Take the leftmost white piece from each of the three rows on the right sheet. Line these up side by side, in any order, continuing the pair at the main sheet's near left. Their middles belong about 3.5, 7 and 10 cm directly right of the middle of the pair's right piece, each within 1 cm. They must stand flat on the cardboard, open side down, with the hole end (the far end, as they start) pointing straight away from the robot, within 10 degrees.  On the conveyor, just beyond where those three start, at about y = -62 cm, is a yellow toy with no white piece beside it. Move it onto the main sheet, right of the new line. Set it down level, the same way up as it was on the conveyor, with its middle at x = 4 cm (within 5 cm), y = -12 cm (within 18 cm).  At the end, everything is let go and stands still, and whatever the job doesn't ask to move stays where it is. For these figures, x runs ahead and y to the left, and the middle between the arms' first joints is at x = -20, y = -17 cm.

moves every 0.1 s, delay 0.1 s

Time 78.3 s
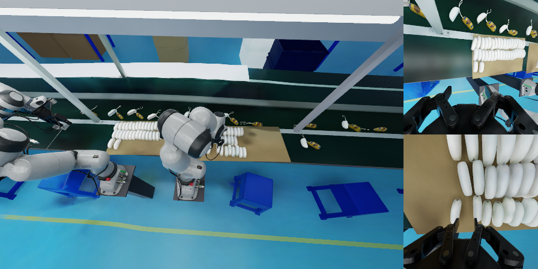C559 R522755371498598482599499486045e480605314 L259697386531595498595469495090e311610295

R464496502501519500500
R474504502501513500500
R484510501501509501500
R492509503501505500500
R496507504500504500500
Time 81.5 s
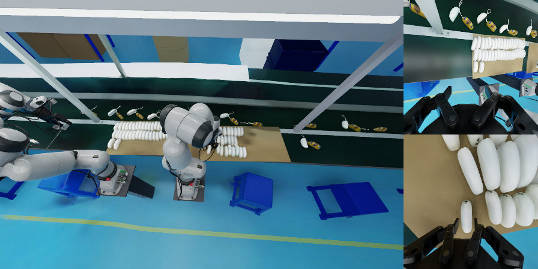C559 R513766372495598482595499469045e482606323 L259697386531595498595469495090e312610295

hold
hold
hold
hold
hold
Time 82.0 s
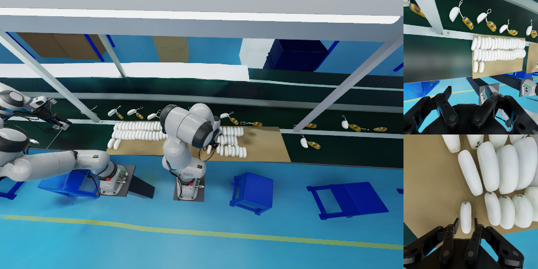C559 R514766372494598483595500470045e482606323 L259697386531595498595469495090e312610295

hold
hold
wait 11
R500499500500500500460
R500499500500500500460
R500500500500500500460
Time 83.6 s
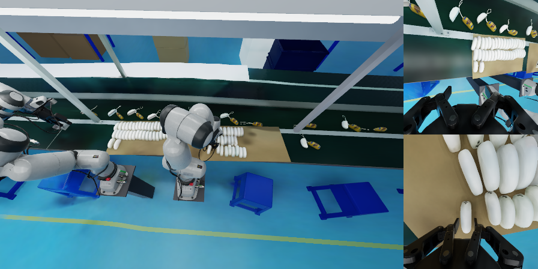C559 R513766372494598483595500470027e482606323 L259697386530595498595469495090e312610295

R500500500500500500473
R500500499500500500473
R500500500500500500473
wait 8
R500495500
R499490500
R498475500
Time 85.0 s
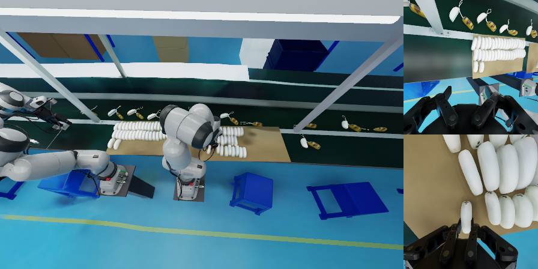C559 R513765372494599484595500470027e481606320 L259697386530595498595469495090e312610295

R497461499
R485453505499498499490
R475450513500496498490
R456463525499493497490
R441478534499490497490
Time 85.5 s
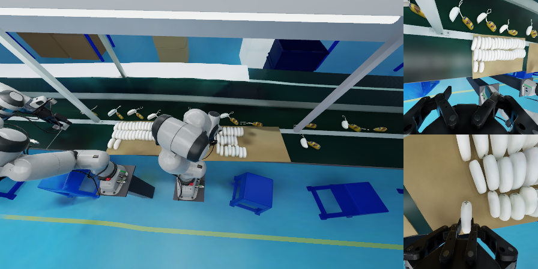C559 R507752376493599485596502473027e477605309 L259697386530595498595469495090e312610295

R429492539498489498490
R424501540497489499490
R422503538496490499490
R422504537496490498490
R420506531496492498490
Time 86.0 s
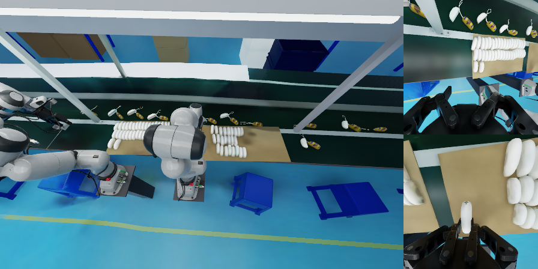C559 R477748388496599486599502489027e473605307 L259697386530595498595469495090e312610295

R417507525495493498490
R414508514495496499490
R412508507496499499490
R411507498496500499490
R411507492497501499490
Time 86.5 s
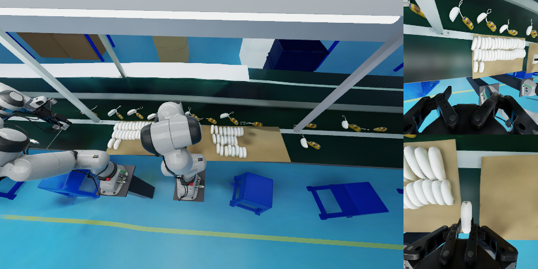C559 R445748391498599484600501496027e469605314 L259697386530595498595470495090e312610295

R410506488497501499490
R409507487497501499490
R408507487497502499490
R406508487497502499490
R404509488497502500490
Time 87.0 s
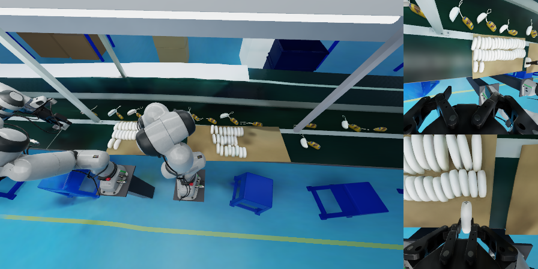C559 R414747384499599485600500496027e463606317 L259697386530595498595470495089e312610295

R403510488497502500490
R401510490496502503490
R400510492496502505490
R399509496497502510490
R397509498497503513490
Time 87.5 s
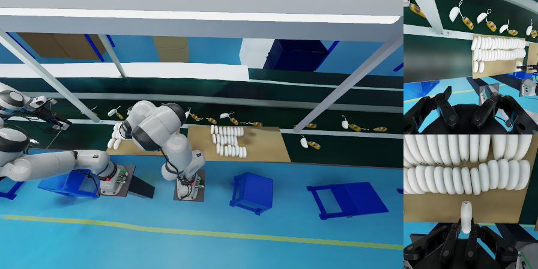C559 R380746379495599486600505496027e455608326 L259697386530595498595470495089e312610295

R397508500497504516490
R396507501497504518490
R398507502497504519490
R401508502497504520490
R414516502496503514490
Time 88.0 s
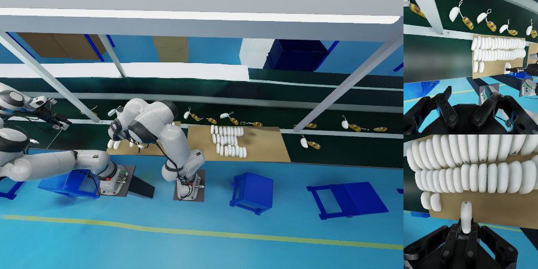C559 R347745379472595489596527492027e446613336 L259697386530595498595470495089e312610295

R425523502496501509490
R443525502495501504490
R456525504495501502490
R471521505497501501490
R481516505
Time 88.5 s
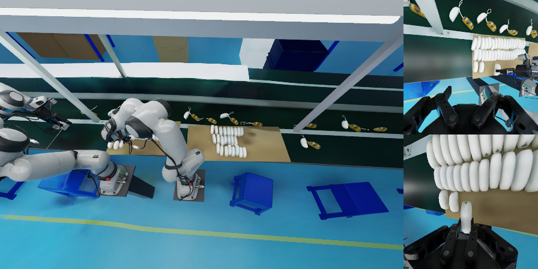C559 R329749379464592486593535492027e438620344 L259697386530595498595470495089e312610295

R487512504
R489510502
R490509502
R490510501
R491510501
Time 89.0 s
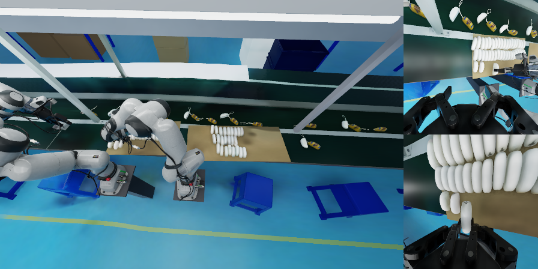C559 R328750380464592487593535492027e436622347 L259697386530595498595470495089e312610295

R493509500
R495506501
R497502500
R499498500
R501496499
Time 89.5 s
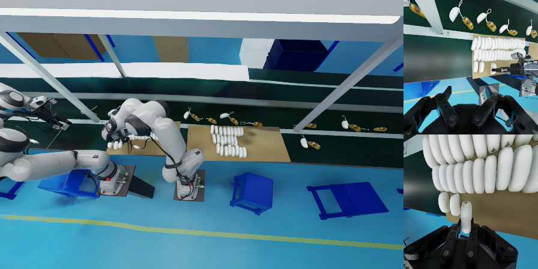C559 R326753380464592485593535490027e434624349 L259697386530595499595469495089e312610295

R502496499
R503497498
R503497499
R503497499
R503497499
R503497499
R503498498
R504499498
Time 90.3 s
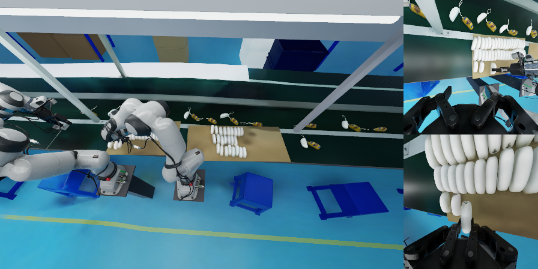C559 R325752380464592486593535491027e434624349 L259697386530595499595469495089e312610295

R504501497
R504501497
R503501498
R502500499
hold
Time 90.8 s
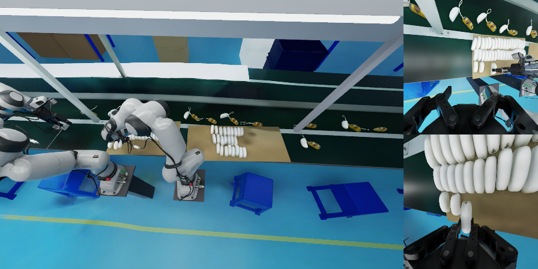C559 R326752380464592486593535491027e435624348 L259697386530595499595469495089e312610295

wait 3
R497502501
R493505502
R485511505
R476518508499499499490
R473526510
R471533512
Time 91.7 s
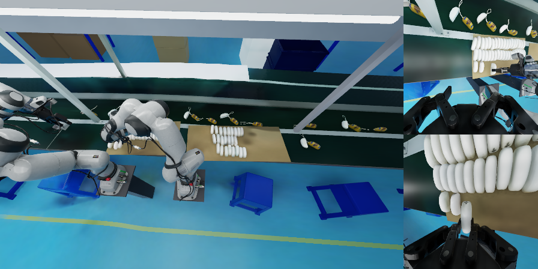C559 R324753380465593486594534491027e433625349 L259697386530595499595469495089e312610295

R474534512
R478531511
R480526511
R482521510
R484515509
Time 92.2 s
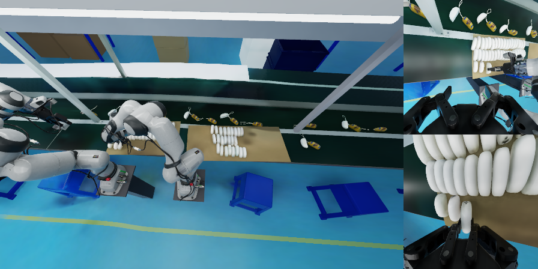C559 R320761381466593484594533491027e429631353 L259697386530595499595469495089e312610295

R486512509
R487510508
R488509508
R489509508
R489510508
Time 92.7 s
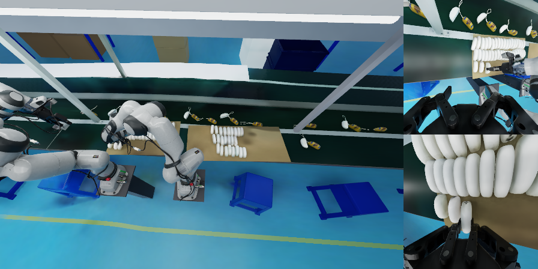C559 R319762381466593484594533491027e427633354 L259697386530595499595469495089e312610295

R490509507
R492508505
R495505503
R498501501
R500498500
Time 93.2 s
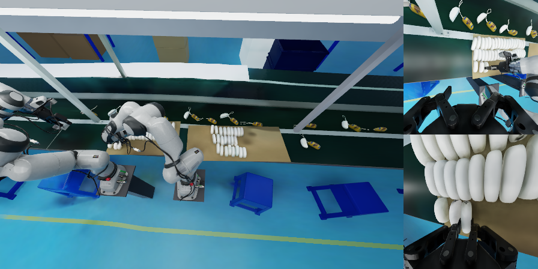C559 R316765383465592485594534491027e425635355 L259697386530595499595469495089e312610295

R502496499
R502496499
R503497498
R503497498
R503497498
R503497499
R503497499
R504498498
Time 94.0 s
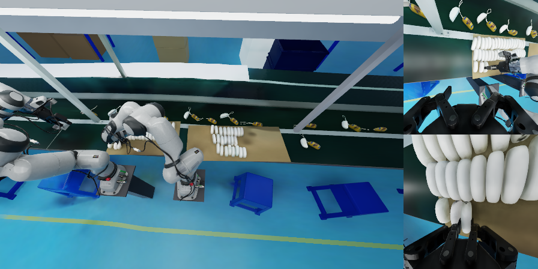C559 R316765383465592485593534491027e425636355 L259697386530595499595469495089e312610295

R504499498
R504500497
R504501497
R503501498
R502500499
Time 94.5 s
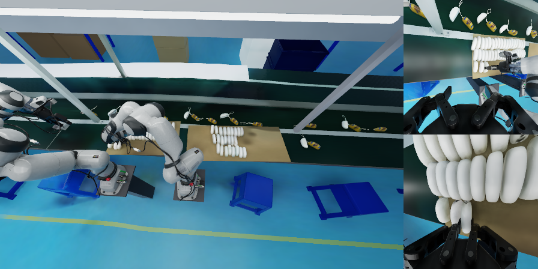C559 R317765383465592485594534491027e425635355 L259697386530595499595469495089e312610295

hold
hold
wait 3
R500500500500501500514
R500500501500501500507
R500500501500500500507
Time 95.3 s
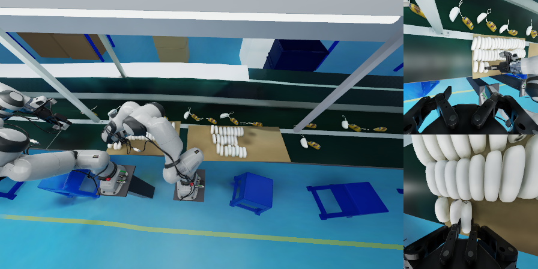C559 R317764383465593485594534491032e425635354 L259697386530595499595469495089e312610295

hold
hold
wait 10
R502497500
R503492499
R505483499
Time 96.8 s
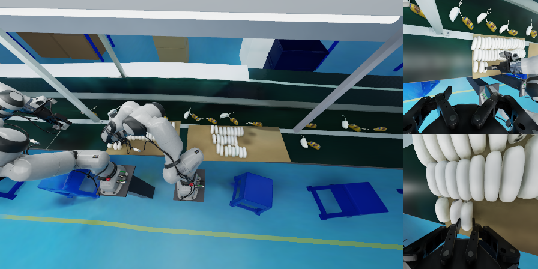C559 R317764383465593485594534491034e426634354 L259697386530595499595469495089e312610295

R506474498
R511467497
R515463495
R527458492
R538454489
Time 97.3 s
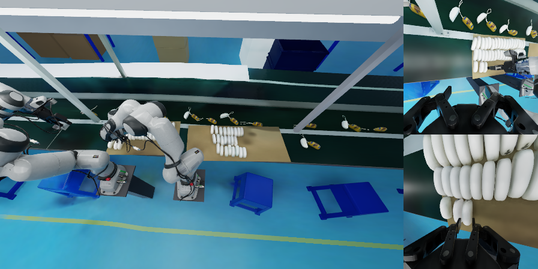C559 R321755384466593485594533491034e431628350 L259697386530595499595469495089e312610295

R559463487499500496506
R577473487499499490506
R588484488499499486506
R591490488500498485500
R592493492501498485500
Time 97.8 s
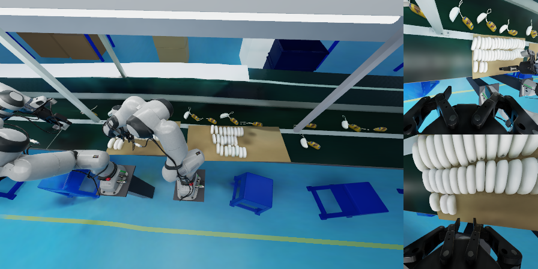C559 R346747381478596482598520491040e443616341 L259697386530595499595469495089e312610295

R592494495501497485500
R591494499501497485500
R590494503502497486500
R588494508502498491500
R587494510503498496500
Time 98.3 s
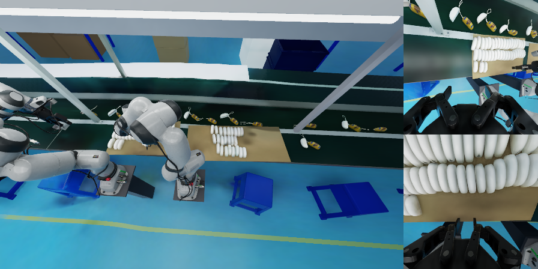C559 R381747380498598480600500493040e453609330 L259697386530595499595469495089e312610295

R587494514503499499500
R587493516503499501500
R586492517503499501500
R584492518503499502500
R582493519503499501500
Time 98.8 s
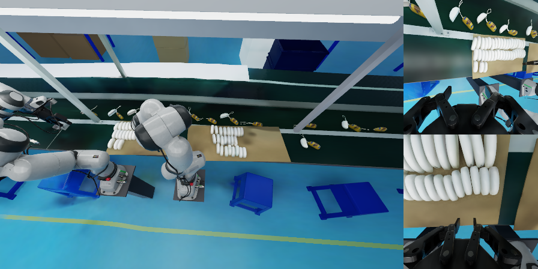C559 R415747386500598480600499493040e463606321 L259697386530595499595469495089e312610295

R582493520503498501500
R583494520503498500500
R583494521502498500500
R583494520
R583494519
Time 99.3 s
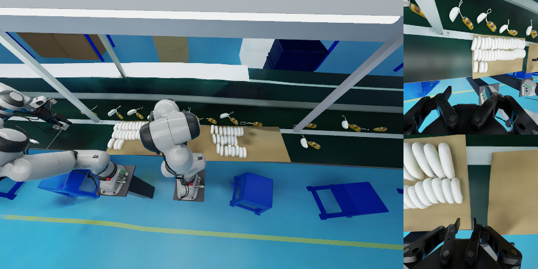C559 R448747393500598480600499493040e469605317 L259697386530595499595469495089e312610295

R584494516503497501500
R584494514503496501500
R585494511503495500500
R585494510503494500500
R585494510503493499500
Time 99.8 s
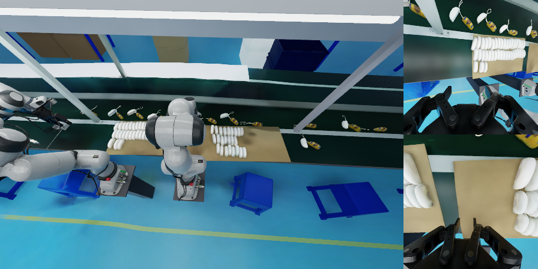C559 R481747395499598480600500496040e474605317 L259697386530595499595469495089e312610295

R586494512502493499500
R586495513502493499500
R587497514501493499500
R578504514501493498500
R569510514500494498500
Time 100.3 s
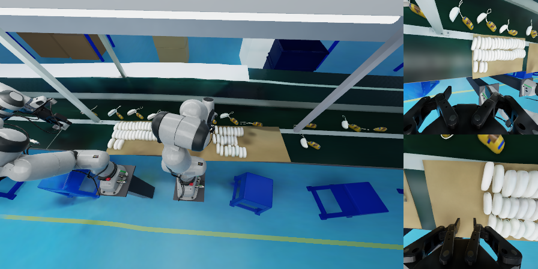C559 R512745394499598482600502503040e478606319 L259697386530595499595469495089e312610295

R550523515500495498500
R535535516500496497500
R521535516500497497500
R513531516500497498500
R510519516
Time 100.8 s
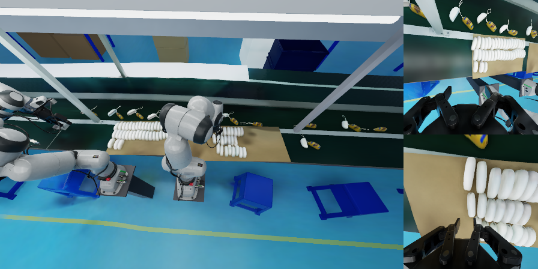C559 R523754393500598481600501505040e481607328 L259697386530595499595469495089e312610295

R508509517
R507503518
R506500518503499499500
R505500517503499499500
R505500517
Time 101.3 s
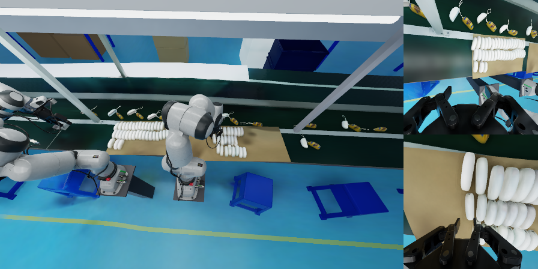C559 R524756394501598480600500506040e482608332 L259697386530595499595469495089e312610295

R504501514
R502502510
R500503506
R499503502
hold
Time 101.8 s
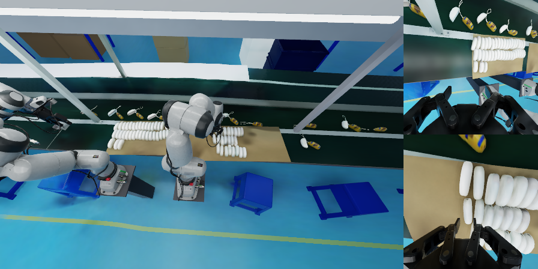C559 R525757398502598482600499507040e482609334 L259697386530595499595469495089e312610295

hold
R500498499
R500498499
R500498499
R500498499
R500498499
R500498499
R500498499
R500498499
R500498499
R499498499
R499498499
R499498499
R499498499
R499499498
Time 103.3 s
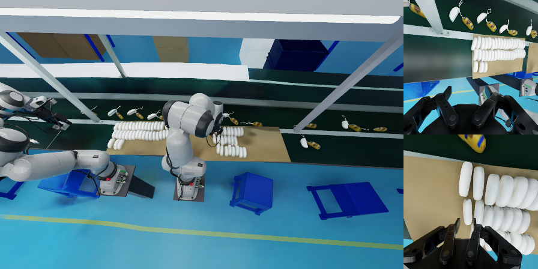C559 R525757398502598483600499507040e482609335 L259697386530595499595469495089e312610295

R499500498
R499500497
R499501497
R499505497
R499509497
R499515498
R500521500
R500524501
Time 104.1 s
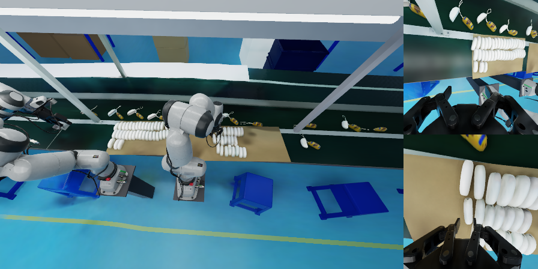C559 R524758397501598482600500507040e483609335 L259697386530595499595469495089e312610295

R501526502
R500525503
R499523504
R498518504
R498513504
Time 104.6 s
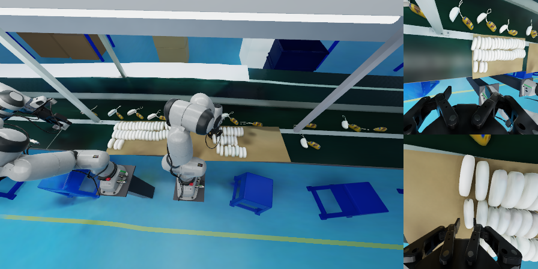C559 R524763396501598482600500507040e483610338 L259697386531595499595469495089e312610295

R499510504
R499508504
R500508504
R500508504
R500508504
R500508503
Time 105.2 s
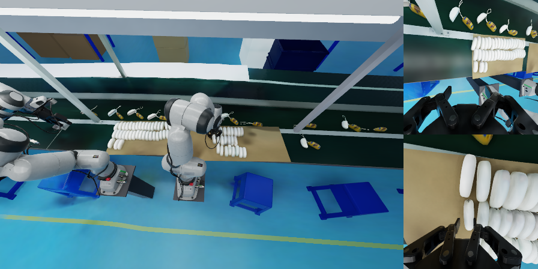C559 R523764397501598482600500507040e483611340 L259697386531595499595469495089e312610295

R500507502
R500504501
R501501501
R501499502
R501498502
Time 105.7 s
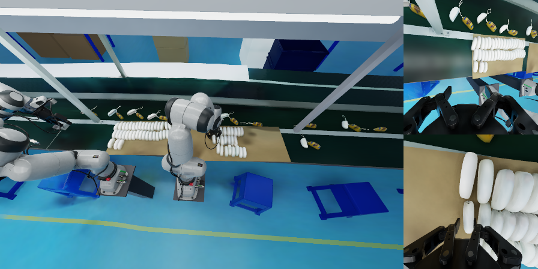C559 R523766397502598482600500507040e483612342 L259697386531595499595469495089e312610295

R501497502
R501498502
R501498502
R500498501
hold
hold
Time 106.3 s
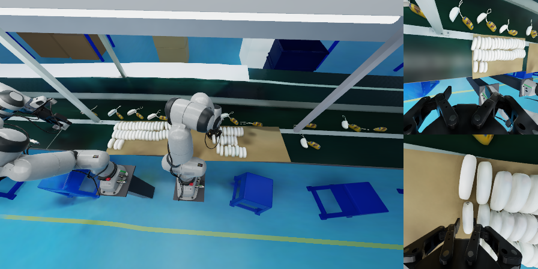C559 R524766397502598483600499507040e483612342 L259697386531595499595469495089e312610295

hold
hold
R499499499499500501461
R499499499499500501461
R500499499500500501462
R500499500500499500473
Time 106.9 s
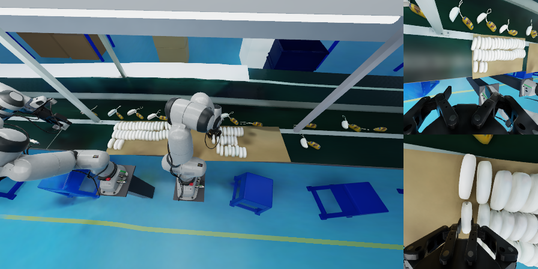C559 R523766397501598482600500506027e483612342 L259697386531595499595469495089e312610295

R500500500500499500473
R500500500500499500473
hold
hold
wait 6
R500495500
